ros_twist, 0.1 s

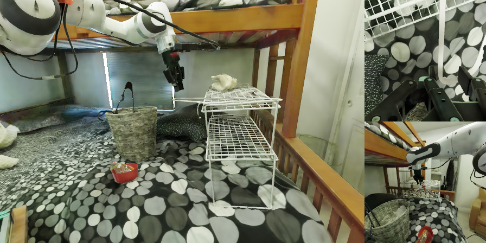R 731 210 391, 16 -20 -97, -91 -41 -7, 37. Camera 233 -487 499, 57 77 -30, 80 -60 -2

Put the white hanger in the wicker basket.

twist: {linear: {x: 0.009, y: -0.014, z: -0.055}, angular: {x: 0.00, y: 0.00, z: 0.00}}
gripper: {position: 0.037}
